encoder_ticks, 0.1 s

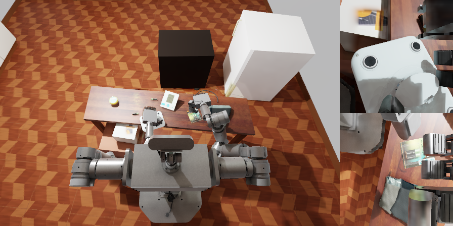R joints -73 112 -146 130 130 105 8, 423 -188 196, -26 0 -97, -85 47 23, 15, tips -60 -78 126, -61 -97 121, -37 -114 121, -6 -90 64. L joints -92 -97 -36 87 -103 58 -58, 426 144 41, -7 9 -99, 90 44 -2, 60, tips -58 77 133, -70 148 128, -45 166 129, -11 105 32. Camera -151 7 1247, 46 -1 -89, -1 -100 0
1221,3328,387,3526,3532,3247,2134,15,-60,-78,126,-61,-97,121,-37,-114,121,-6,-90,64,997,942,1636,3038,882,2708,1384,60,-58,77,133,-70,148,128,-45,166,129,-11,105,32

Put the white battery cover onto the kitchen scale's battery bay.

1221,3328,387,3526,3532,3247,2134,16,-60,-78,126,-61,-96,120,-37,-113,120,-5,-90,65,997,945,1637,3036,882,2704,1377,59,-58,77,133,-71,149,129,-45,166,129,-11,105,32
